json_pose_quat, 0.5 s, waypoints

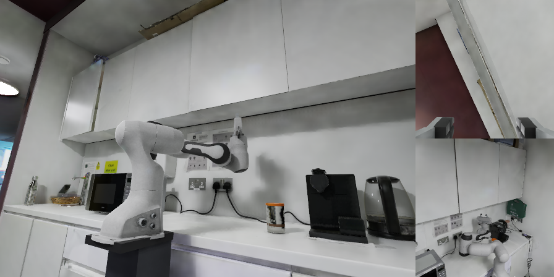R 430 -163 541, 3 8 100, 91 42 -6, 58. Camera -517 -570 158, 82 51 25, 52 -85 3
{"arm": {"position": [0.430, -0.163, 0.541], "rotation": [0.843, -0.039, -0.008, -0.536], "gripper": 0.058}}

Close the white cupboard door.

{"arm": {"position": [0.418, -0.169, 0.542], "rotation": [0.844, -0.033, -0.018, -0.535], "gripper": 0.060}}
